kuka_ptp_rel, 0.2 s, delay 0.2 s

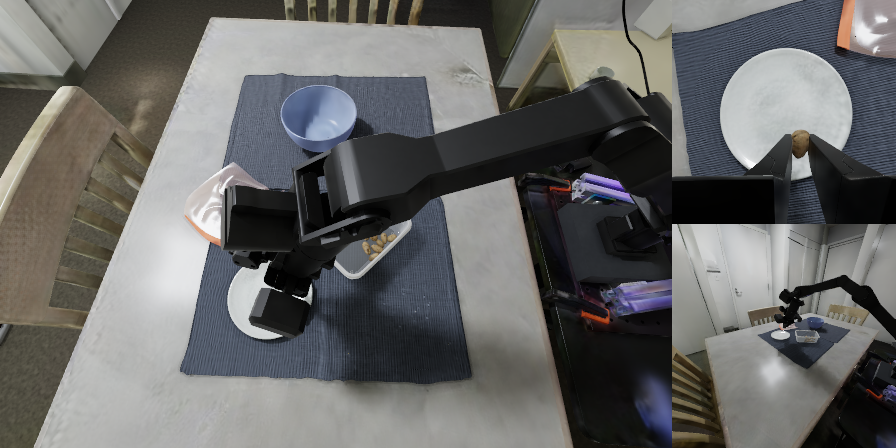R joints 13 141 126 -50 3 22, 566 119 86, 42 5 -91, -15 -98 -12, 10. Camera 478 250 527, 3 -44 -90, -100 -7 0

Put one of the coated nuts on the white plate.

PTP_REL {A1 0.10, A2 3.69, A3 -0.38, A4 5.00, A5 -0.54, A6 -1.11}
GRIP(8.3)
